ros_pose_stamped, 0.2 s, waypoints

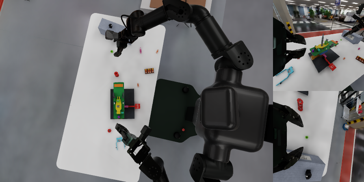R 614 -327 70, 49 12 -86, 23 -97 -1, 90. L 449 183 168, 66 -39 -65, -63 18 -75, 18. Camera 368 57 1193, 2 -11 -99, -98 -22 1
right_pose: {position: {x: 0.6135, y: -0.3267, z: 0.0698}, orientation: {x: -0.959, y: -0.109, z: -0.259, w: 0.034}}
right_gripper: {position: 0.0897}
left_pose: {position: {x: 0.4491, y: 0.1833, z: 0.1685}, orientation: {x: -0.514, y: 0.748, z: -0.380, w: 0.178}}
left_gripper: {position: 0.0176}

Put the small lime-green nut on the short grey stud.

right_pose: {position: {x: 0.6140, y: -0.3276, z: 0.0601}, orientation: {x: -0.959, y: -0.109, z: -0.259, w: 0.032}}
right_gripper: {position: 0.0890}
left_pose: {position: {x: 0.4491, y: 0.1837, z: 0.1685}, orientation: {x: -0.514, y: 0.748, z: -0.380, w: 0.178}}
left_gripper: {position: 0.0170}
